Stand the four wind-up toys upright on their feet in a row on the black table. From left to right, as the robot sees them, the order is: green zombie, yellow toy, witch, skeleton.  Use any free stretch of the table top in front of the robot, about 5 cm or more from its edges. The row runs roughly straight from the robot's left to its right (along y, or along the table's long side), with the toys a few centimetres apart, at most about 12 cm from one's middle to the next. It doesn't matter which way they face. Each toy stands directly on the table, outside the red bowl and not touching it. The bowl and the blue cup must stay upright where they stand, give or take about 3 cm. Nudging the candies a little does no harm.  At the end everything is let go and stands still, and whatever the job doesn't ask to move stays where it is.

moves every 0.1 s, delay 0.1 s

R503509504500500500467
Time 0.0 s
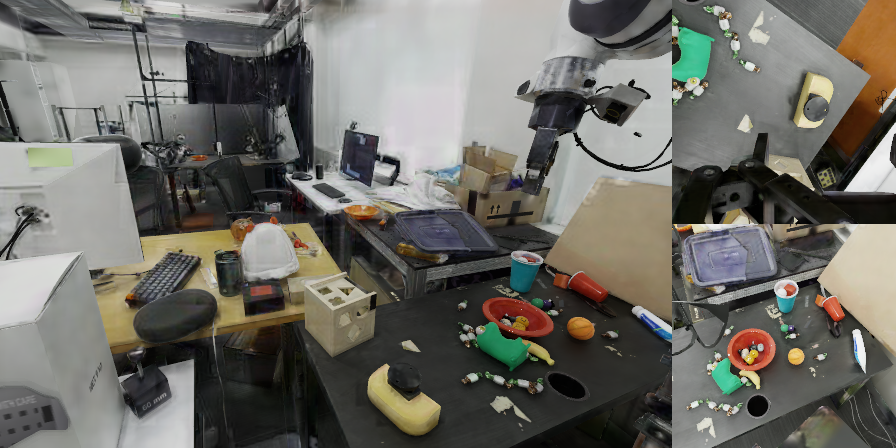C520 R587539390480597485442476422086e657428306

R507517509500500500467
R517535522499504498469
R526549535499507497479
R534557546497519492489
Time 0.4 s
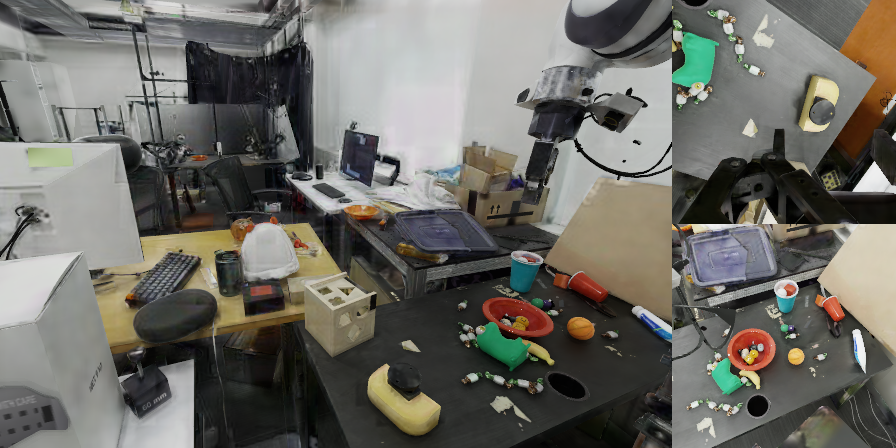C520 R590543392482597484440476424059e654428309

R538559554495529488500
R537556558495539484500
R534552560496544481500
R533550560497547479500
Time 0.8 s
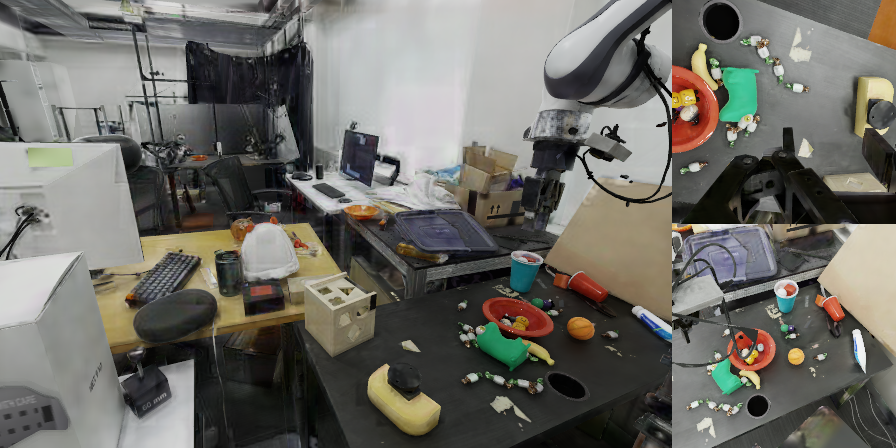C520 R602560405488598484418481446052e645431321

R534550560498548478500
R536550561500549477500
R538551562502549476500
R539551562504549476500
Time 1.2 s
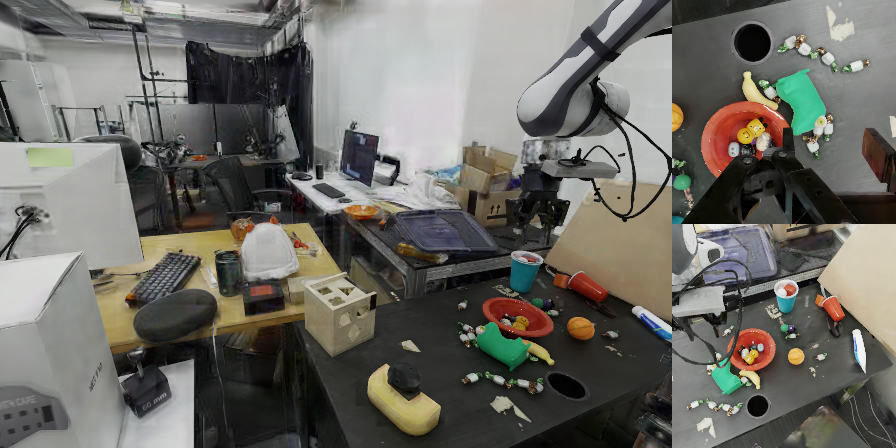C520 R613574419500599483400499492052e634440336

R539552562505548476500
R539552562507548476500
R538551561509548476500
R536551560511548476500
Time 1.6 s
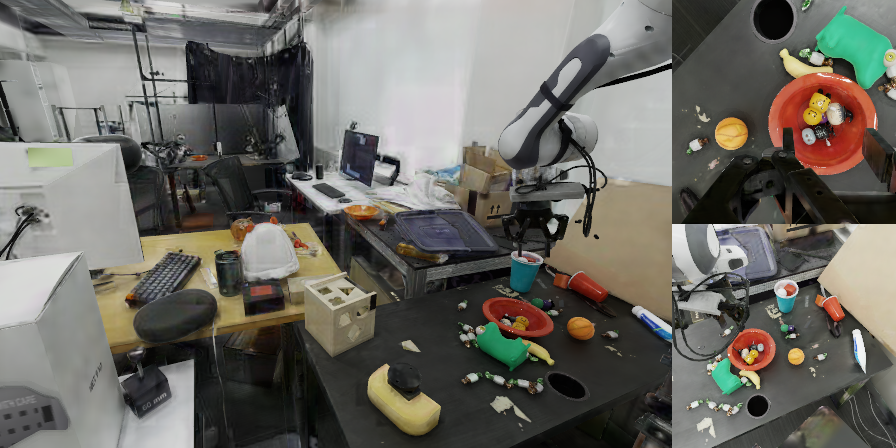C520 R626589434514598484411520541052e624453349

R534551559512548476500
R533551558513547477500
R533552558514547477500
R535553558516546478500
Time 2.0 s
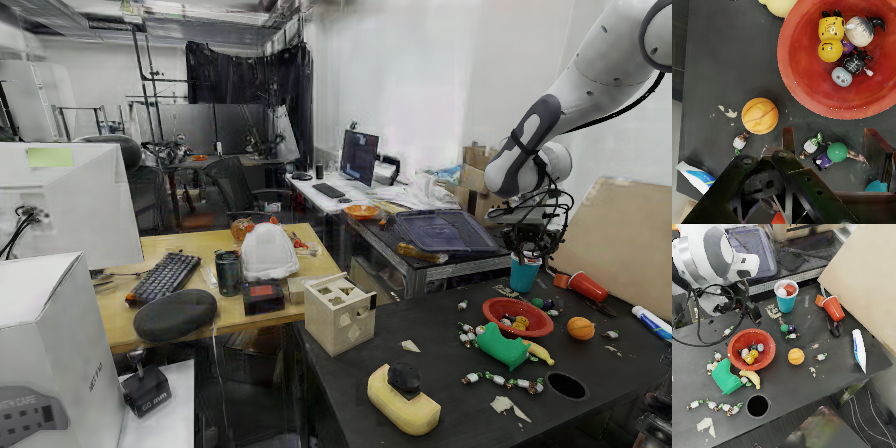C520 R638603449529595486447528580052e616473360

R536555558517545478500
R536561552515537482500
R536565546512529486500
R528559533508518491500
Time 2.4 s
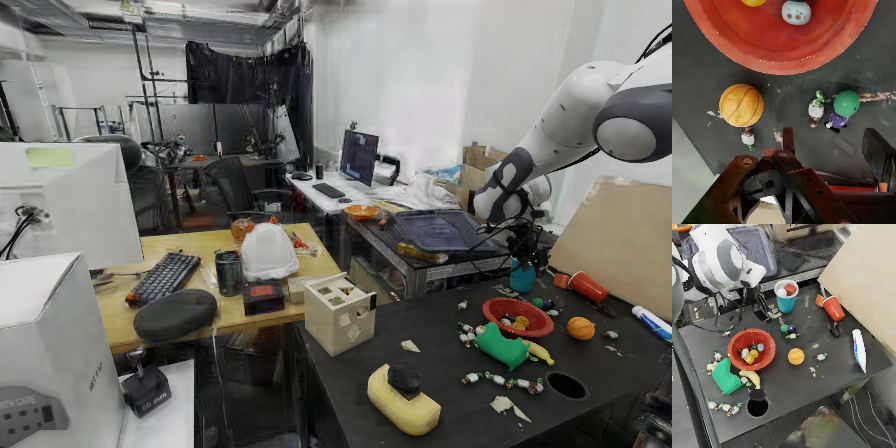C520 R650618463542590486491519598052e615497369

R520551523504511495500
R508531514502506498500
R500515510501504499500
R495503507
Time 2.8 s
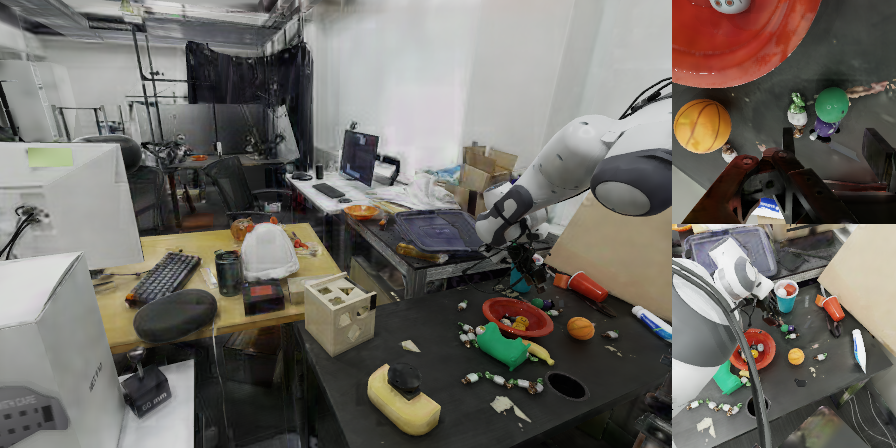C520 R658632469546588486504514599052e622515373

R494498505
R496498503
R498500501
hold
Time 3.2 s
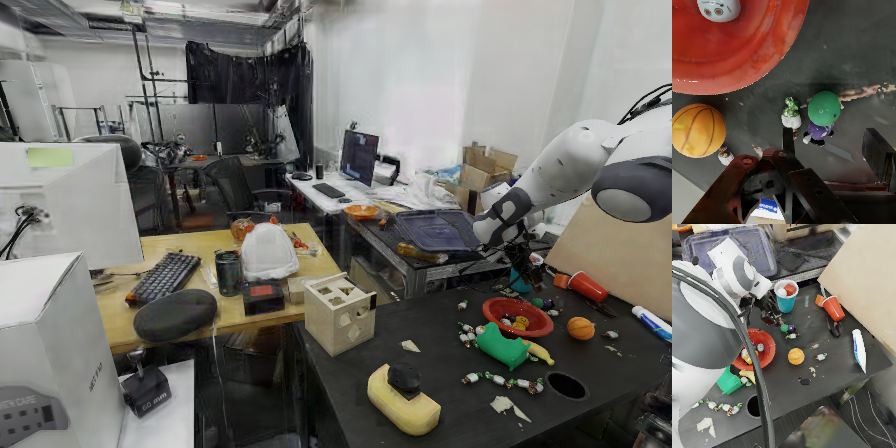C520 R656632470546588486505513599052e623517373

R501502500
hold
hold
hold
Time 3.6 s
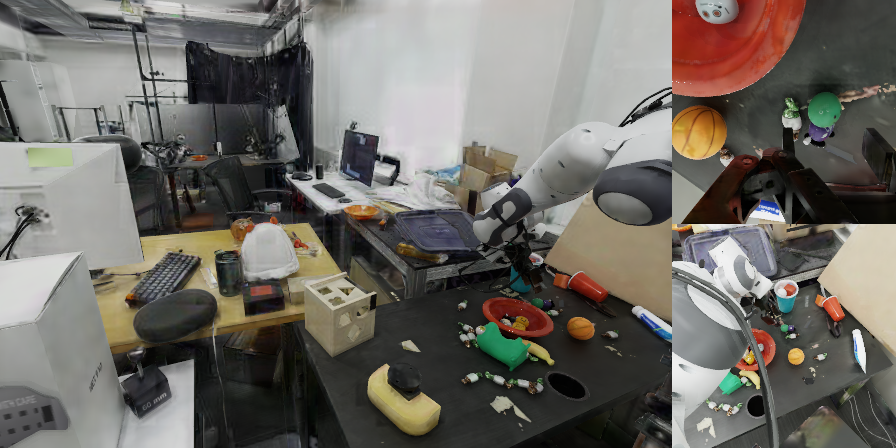C520 R657633470546588485506514599052e624518374

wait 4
R501504500
R503509501500501498500
R509521503500502494500
R514532505501502491500
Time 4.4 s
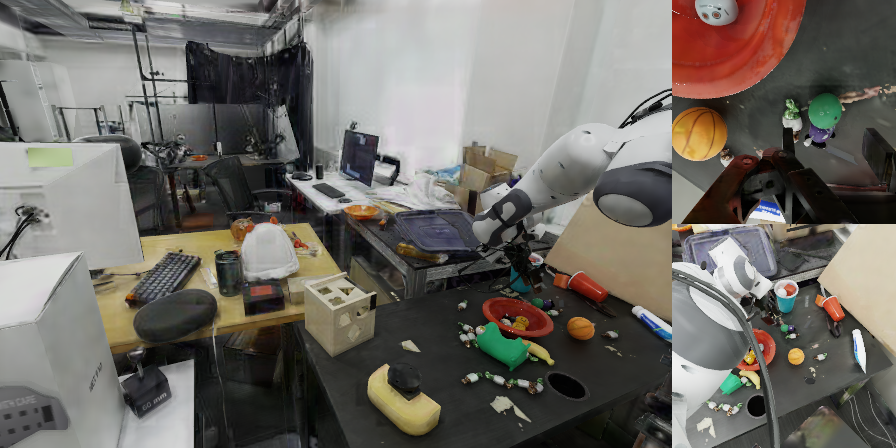C520 R657633470546587484507514599052e625520374

R518537505501501491500
R520537504501500493500
R517529504502498495500e534537499
R514520505502498497500e527525499
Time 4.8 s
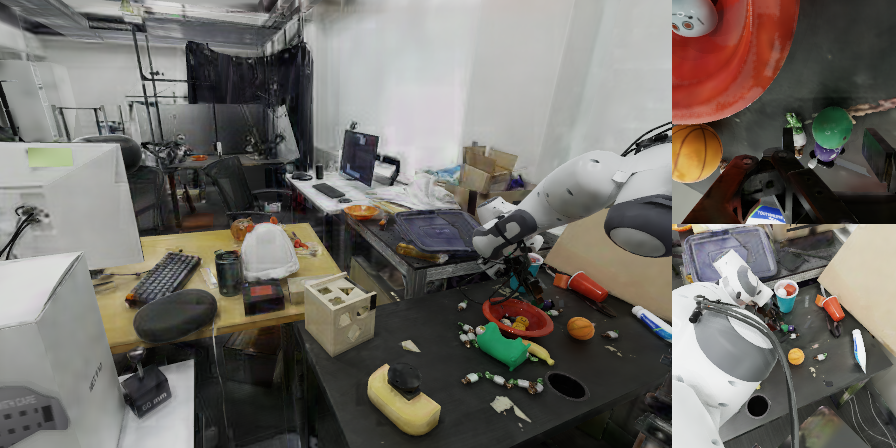C520 R661643469551584482511514598052e632531374

R506510506e518513500
R501503508
R499500508
R499499506
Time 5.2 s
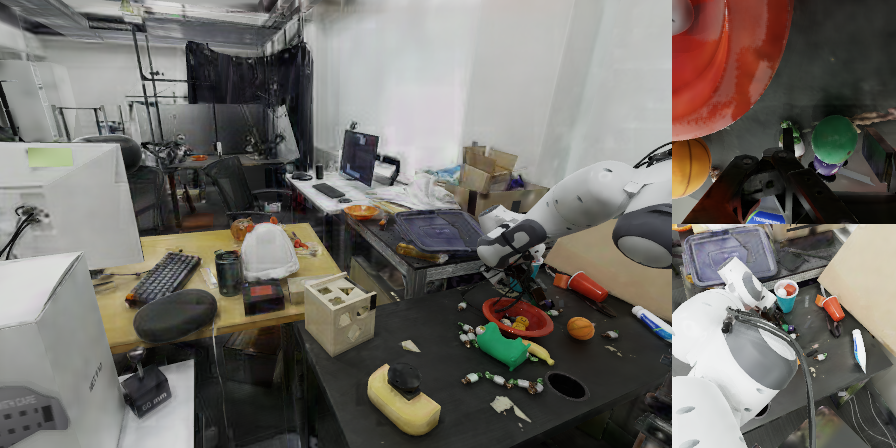C520 R664647469553583483511513598052e637536374

R499500504
R500501502
hold
hold
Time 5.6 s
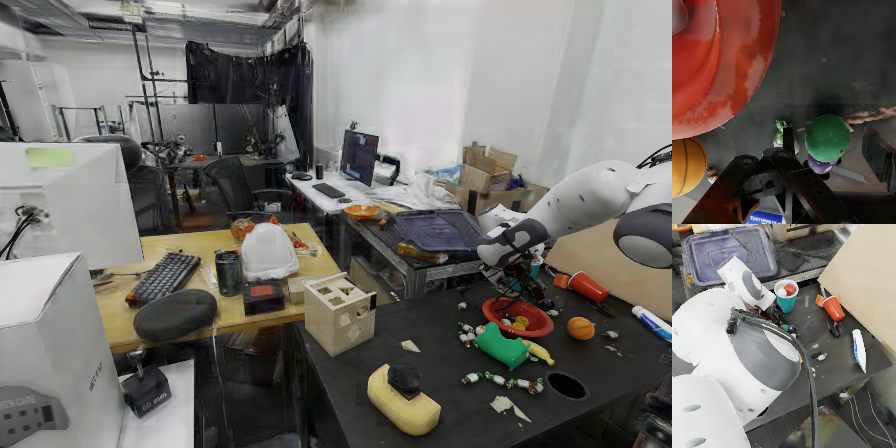C520 R663646470553583484510512599052e638536374

hold
hold
hold
hold
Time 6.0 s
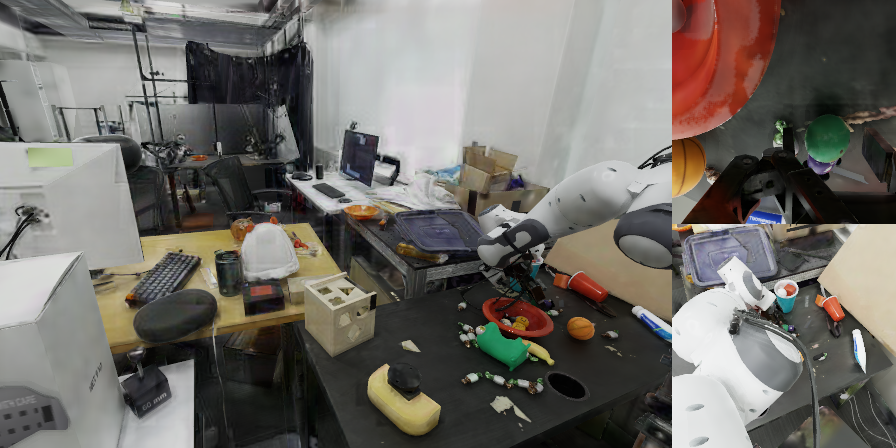C520 R664646470553583484510512599052e639537374

R500500501500500500460
R500500501500500500460
R500500500500500500460e500498501
R501500499500500500460e500497501
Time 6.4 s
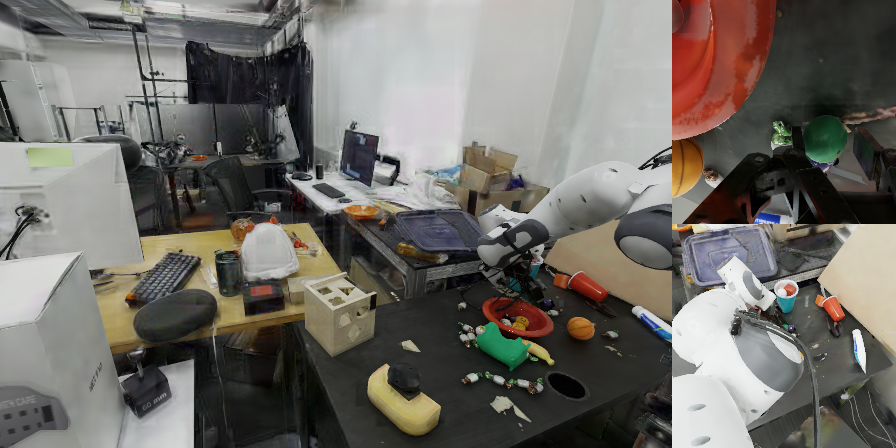C520 R664647471553584485510512599036e639537374

R500500498500500500468
R499499498499500501469
R498496498499501501469e495488503
R498493499
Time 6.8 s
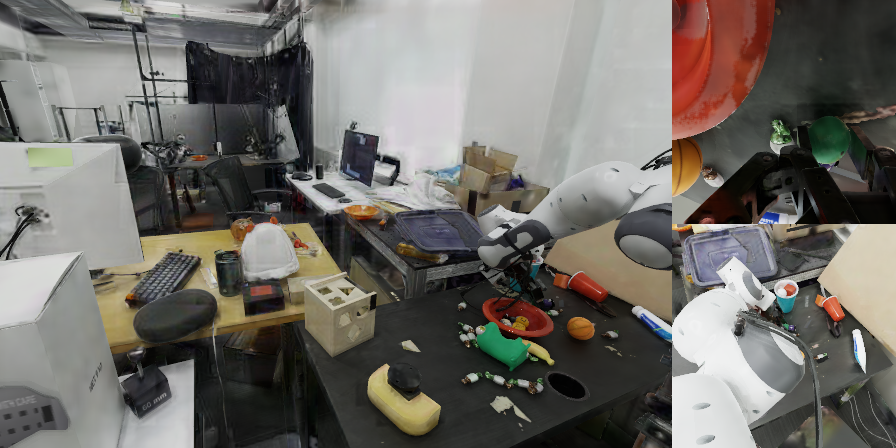C520 R664647471553583485510512599032e639537374

R495480499
R493468500e476453508
R491457501
R489450499
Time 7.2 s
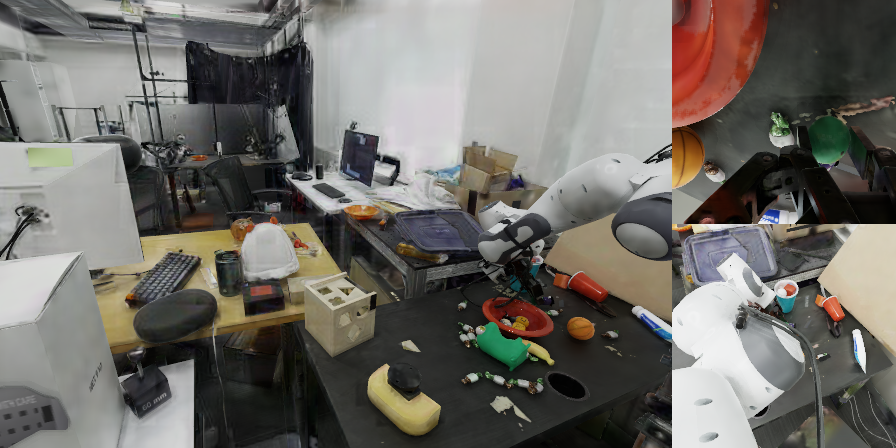C520 R663643472553584485510512599032e638533375

R490457496
R492466494
R496480492
R500490492
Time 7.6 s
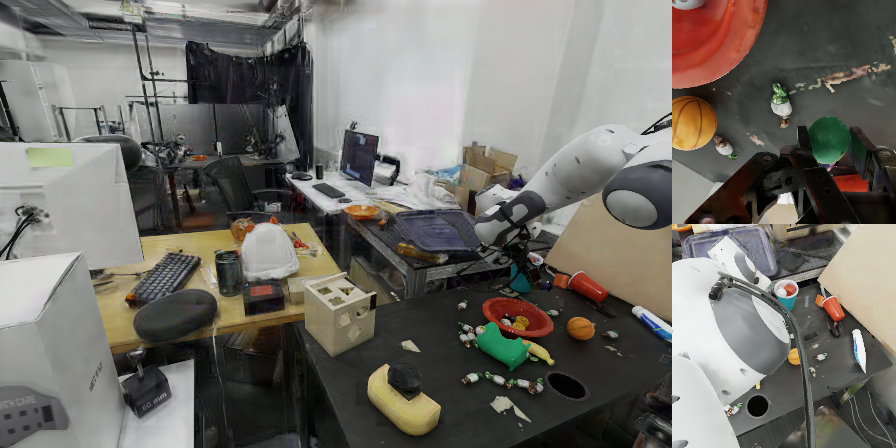C520 R660631473552584484512511599032e633522376

R502495493
R503497495
R502496497
R501495497
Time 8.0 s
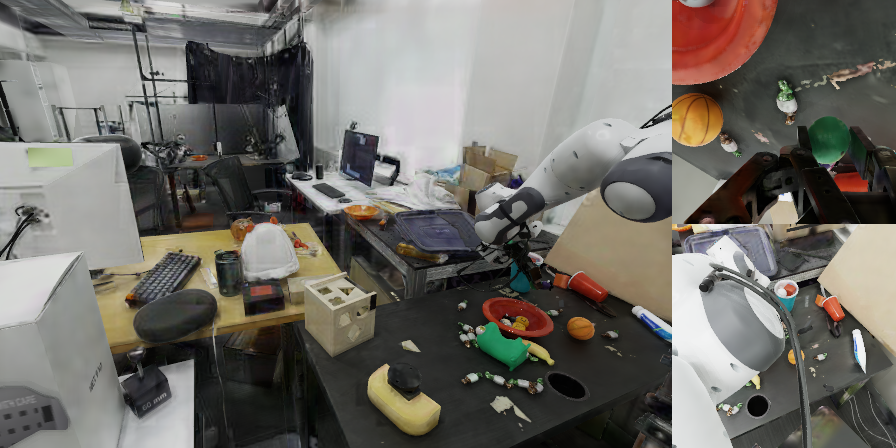C520 R660631472552584484512512599032e631519376

R502496497
R502498497
R503500498
R503501499
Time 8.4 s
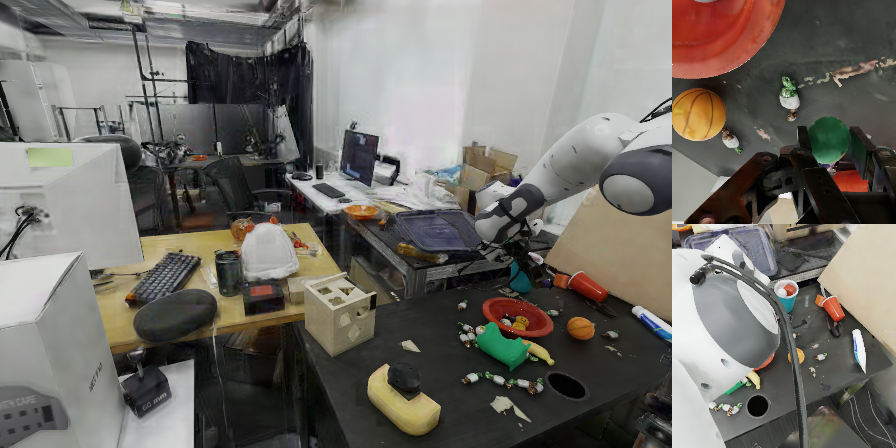C520 R660629471552584484510513599032e630517376

R502501501
hold
R500500502
R500500502
R500500502
R500500502
R500500502
R500500502
R500501502
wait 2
